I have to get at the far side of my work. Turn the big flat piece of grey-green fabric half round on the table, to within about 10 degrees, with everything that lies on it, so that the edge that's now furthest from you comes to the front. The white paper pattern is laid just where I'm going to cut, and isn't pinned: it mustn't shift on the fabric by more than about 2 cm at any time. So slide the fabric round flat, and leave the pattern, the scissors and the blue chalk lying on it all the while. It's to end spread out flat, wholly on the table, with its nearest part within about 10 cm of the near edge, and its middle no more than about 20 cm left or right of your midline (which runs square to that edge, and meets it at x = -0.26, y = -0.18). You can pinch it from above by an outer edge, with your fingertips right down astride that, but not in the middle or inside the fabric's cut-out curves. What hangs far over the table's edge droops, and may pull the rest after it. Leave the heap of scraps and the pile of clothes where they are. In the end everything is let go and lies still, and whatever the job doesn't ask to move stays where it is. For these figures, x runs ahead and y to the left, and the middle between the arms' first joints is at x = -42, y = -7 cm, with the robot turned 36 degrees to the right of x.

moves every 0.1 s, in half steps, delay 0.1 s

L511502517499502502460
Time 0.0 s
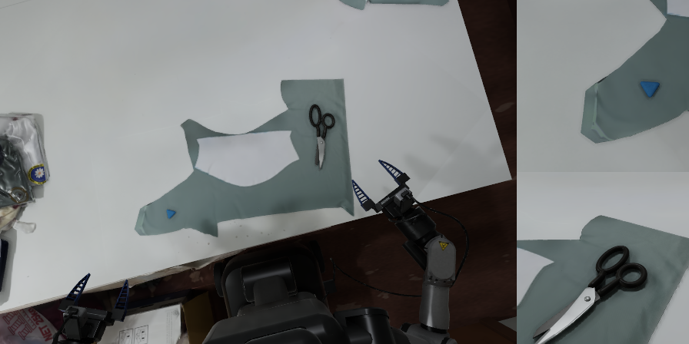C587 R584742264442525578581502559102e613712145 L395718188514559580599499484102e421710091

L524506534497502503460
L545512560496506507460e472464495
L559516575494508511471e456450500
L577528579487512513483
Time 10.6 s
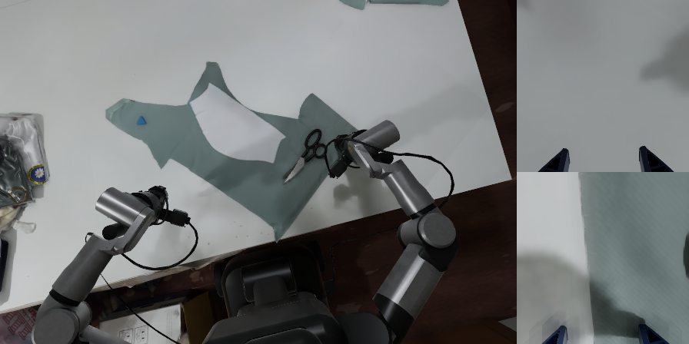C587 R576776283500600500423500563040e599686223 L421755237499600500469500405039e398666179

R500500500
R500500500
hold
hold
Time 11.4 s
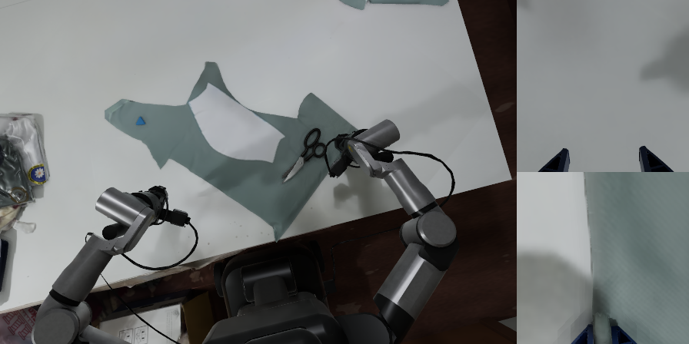C587 R577776283500600500423500563009e599684224 L421755237499600500469500405039e398666179

R499498497500500500492
R501498498500500500492
hold
hold
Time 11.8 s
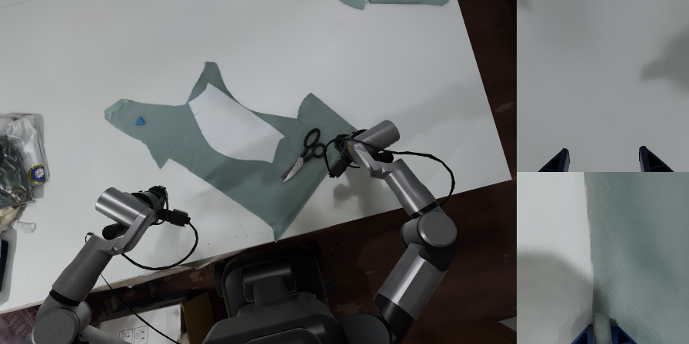C587 R576776283500600500423500563009e599684224 L421755237499600500469500405039e398666179

hold
R493492489500504500492
R484486478500508500492
R467490459500514500492
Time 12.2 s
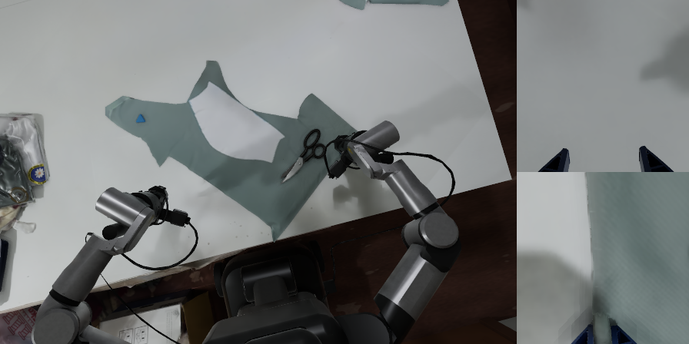C587 R576775281500600500424500565009e600683223 L421755237499600500469500405039e398666179

R455496445500518500492
R438500428499522502492
R431502417499526502492
R423500415500526500492
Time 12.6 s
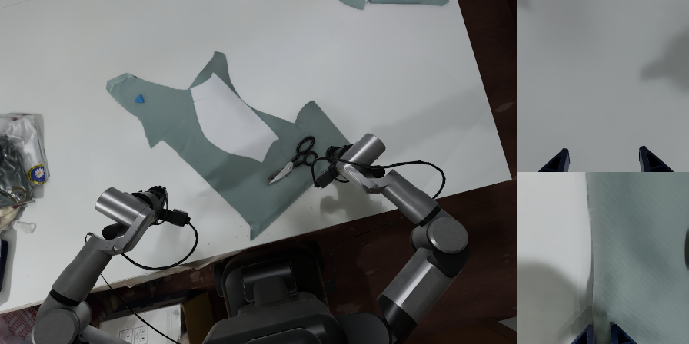C587 R564774267500600501440499580009e603681221 L421755237499600500469500405039e398666179

R423500417498526499492e491494508
R417500421499526502492e480498514
R413498428499526502492
R408498429499526502492
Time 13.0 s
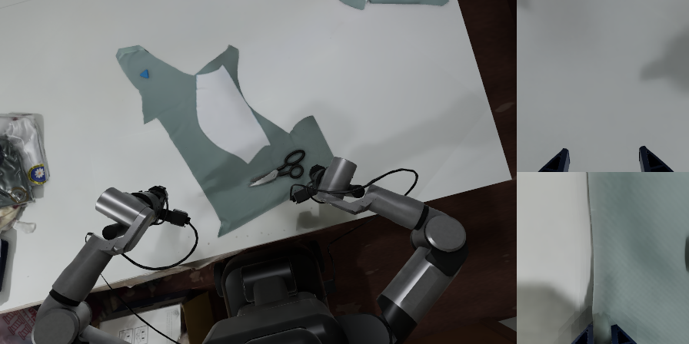C587 R548775251501600500460500592009e600683223 L421755237499600500469500405039e398666179

R407498430500526500492
R406498434500526500492
R403498437501526503492e429510535
R400498441501526503492e418504535
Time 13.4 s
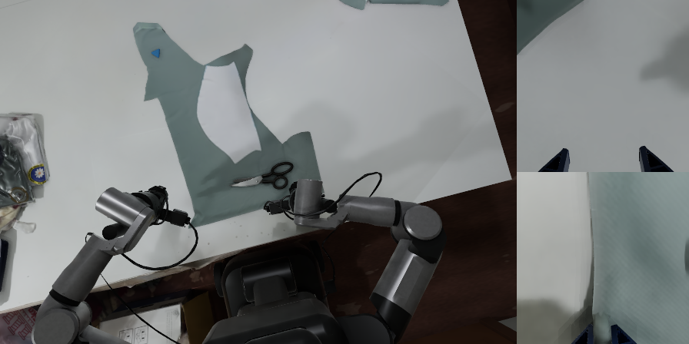C587 R530775238501600500483500599009e589688228 L421755237499600500469500405039e398666179

R400498445500526500492
R397498448500526500492
R397498450499528502492
R409498458499524502492e406494515
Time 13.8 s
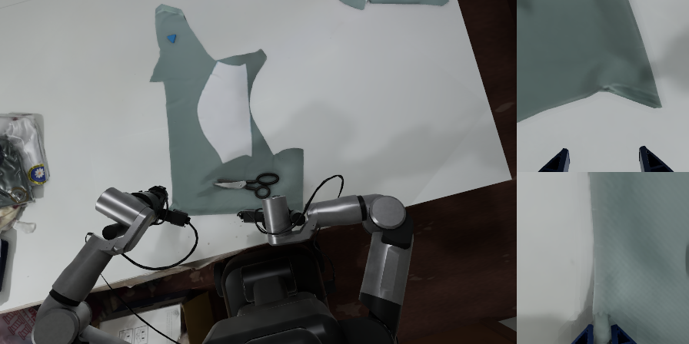C587 R513775228501600500502500600009e574690233 L421755237499600500469500405039e398666179

R420498468500520500492e414480511
R442498484503512499492
R458498488502508501492
R479500493
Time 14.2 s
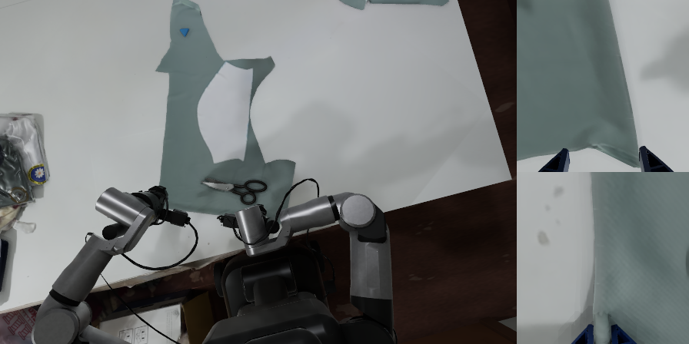C587 R498774221501600500517500599009e558689234 L421755237499600500469500405039e398666179

R492500499e490482503
Re496480505
R499498504
hold
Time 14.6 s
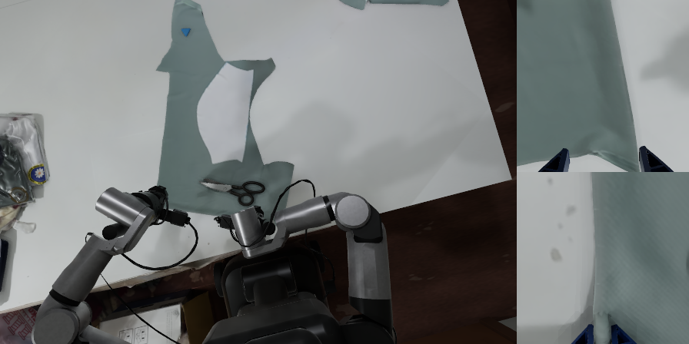C587 R497775221501600500517500599009e556688234 L421755237499600500469500405039e398666179

hold
hold
R499496502500500500532
R499494502500500500532
R511478506500506500523
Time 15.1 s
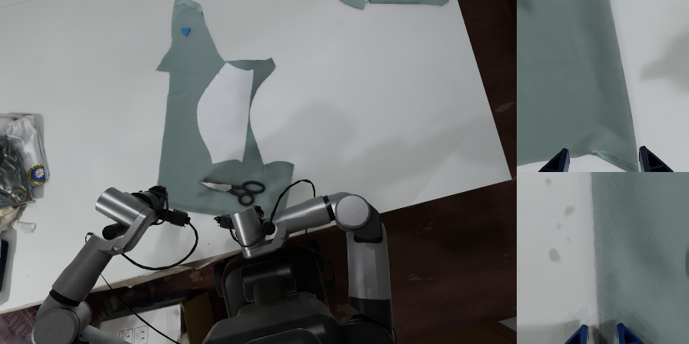C587 R497774221501600500517500599025e557687235 L421755237499600500469500405040e398666179

R525464508500510500505e521440512
R562452521501516503500e561420512 L520502496
R599444538504520501500 L542504493
R617452540501522498500 L574506487500498500500
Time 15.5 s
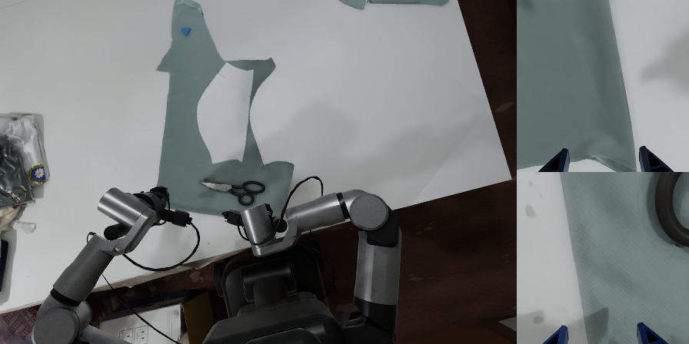C587 R509765225500600500528500596039e568676235 L425756236500600500470500405040e399666181

R614460537500520500500 L592508483
R619468536500520500500e615442461 L611510479500500500500
R621472537500520500500e610442449 L620512476500498500500
R622474539502520501500 L625512473500498500500
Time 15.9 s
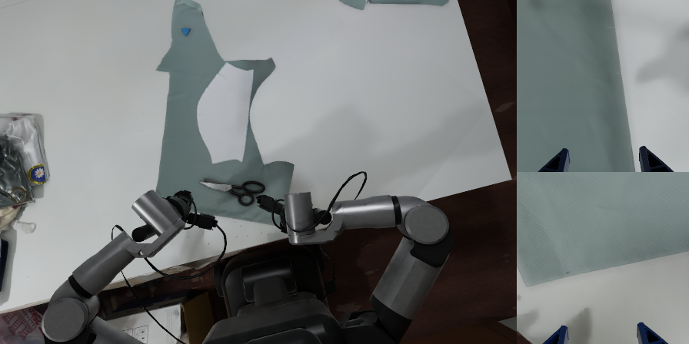C587 R533758233500600500542500591039e592666228 L447758232500600500475500403040e405666188

R621476537500522500500 L625514475
R623478536498522499500 L623516474500498500500
R622480539500522500500 L621518474500496500500
R621482541502524501500 L621524474499496502500
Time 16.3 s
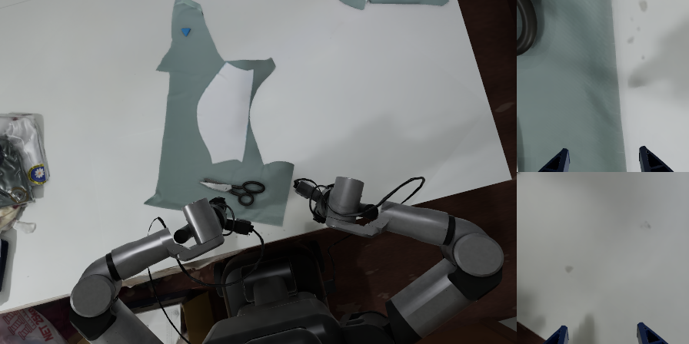C587 R558753241500600500554500584039e609658215 L473761227501600500479500402040e419669198

R622484539500526500500 L620530476499496502500
R605488532500524500500 L602534480500496500500
R584490527500520500500 L582538483502496501500
R556494515500516500500 L556540490501496503500
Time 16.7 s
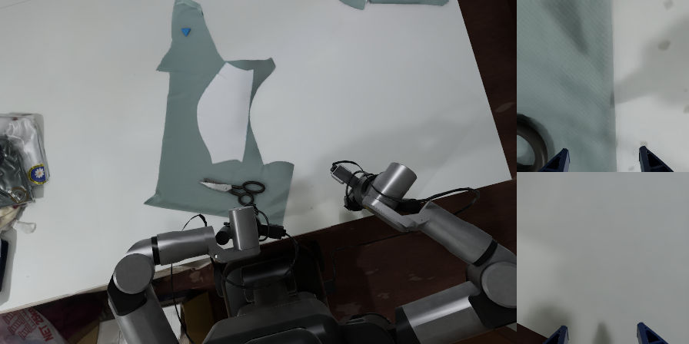C587 R577750247500600500565500576039e617654205 L493766223501600500483500401040e433674206

R539498511500514500500 L537540491499498502500
R516500503498508499500 L516534495
R506500500 L505526498500498500500e516502503
L500514500e510496501
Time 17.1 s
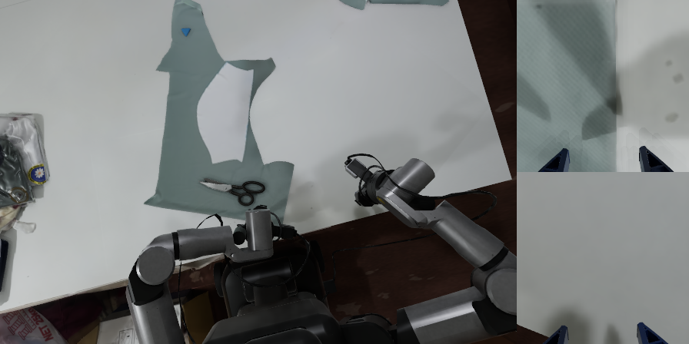C587 R584749249500600500571500571039e618653202 L500773221501600500485500401040e441678208

L497504501
hold
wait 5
L498504499
L499506497
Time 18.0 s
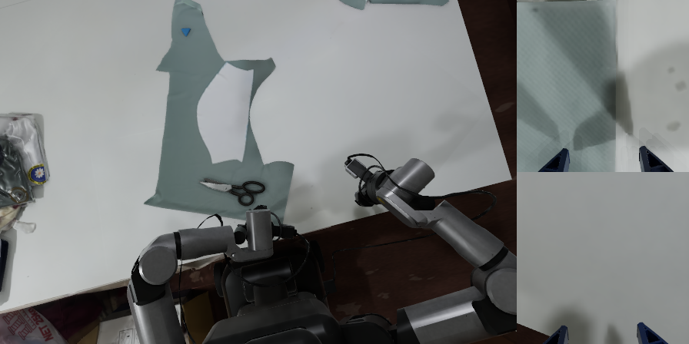C587 R584749249500600500571500571039e618653202 L500774221500600501485501401040e442678208

L499504497
L501504496
L500506494
L500506494
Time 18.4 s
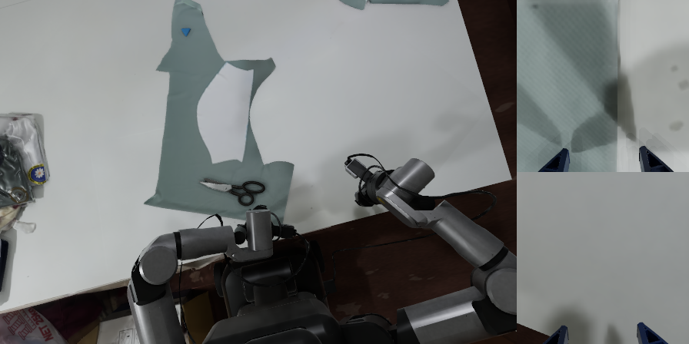C587 R584749249500600500571500571039e618653202 L500775221500600501485501401040e442678208

L501506496
L501508496
L501508498
L501508498
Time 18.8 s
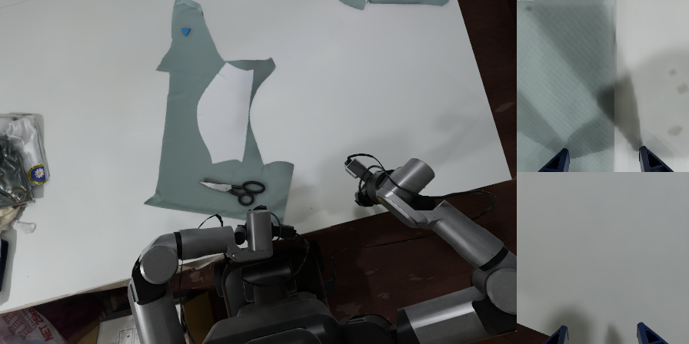C587 R584749249500600500571500571039e618653202 L500776221500600501485501401040e442678208

L501508498
L501506498
L501506498
L500500500
